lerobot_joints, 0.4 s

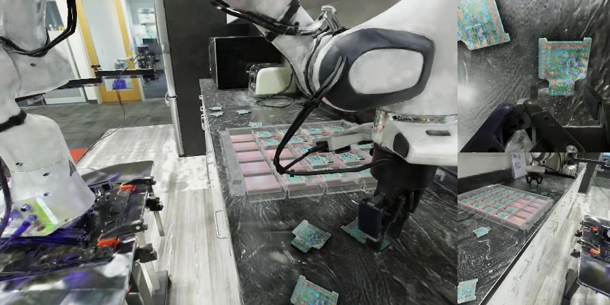R joints -32 40 8 -92 -14 135 55, 632 -312 20, 1 -9 -100, 95 30 -2, 55. Camera 334 -521 324, 17 88 -45, 98 -21 -3
{"j1.pos": -31.8, "j2.pos": 40.4, "j3.pos": 7.8, "j4.pos": -92.2, "j5.pos": -13.9, "j6.pos": 134.6, "j7.pos": 54.6, "grip.pos": 63}

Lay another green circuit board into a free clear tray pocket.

{"j1.pos": -31.6, "j2.pos": 41.4, "j3.pos": 7.5, "j4.pos": -92.1, "j5.pos": -14.4, "j6.pos": 136.6, "j7.pos": 54.6, "grip.pos": 63}
